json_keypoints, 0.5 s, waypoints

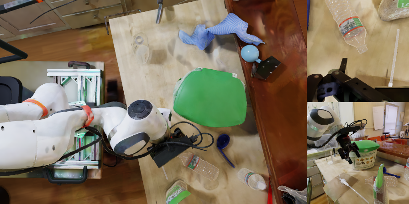R 428 -120 176, 33 -42 -84, -82 -57 -4, 88. Camera 355 -10 1139, 0 8 -100, 100 1 0
{"arm": {"points": [388.6, -70.0, 277.3, 472.6, -89.7, 177.9, 384.1, -151.3, 173.9]}}

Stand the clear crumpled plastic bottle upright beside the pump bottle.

{"arm": {"points": [452.3, -108.5, 253.5, 527.5, -92.5, 146.6, 457.2, -174.9, 139.9]}}
